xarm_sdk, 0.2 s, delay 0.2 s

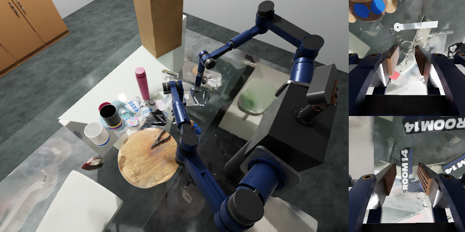R 498 -271 13, 1 0 -100, -31 95 0, 36. L 488 12 17, 2 0 -100, 68 73 1, 28. Camera 169 532 1066, 28 -42 -86, -83 -56 0
right.set_servo_cartesian([498.1, -271.3, 13.5, -179.7, 0.4, -161.8])
right.set_gripper_position(406)
left.set_servo_cartesian([488.2, 11.8, 16.9, 179.4, 0.9, 137.0])
left.set_gripper_position(318)

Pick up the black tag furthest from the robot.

right.set_servo_cartesian([497.9, -271.3, 13.5, -179.8, 0.4, -161.9])
right.set_gripper_position(360)
left.set_servo_cartesian([488.2, 12.0, 16.3, 179.4, 0.9, 137.1])
left.set_gripper_position(314)
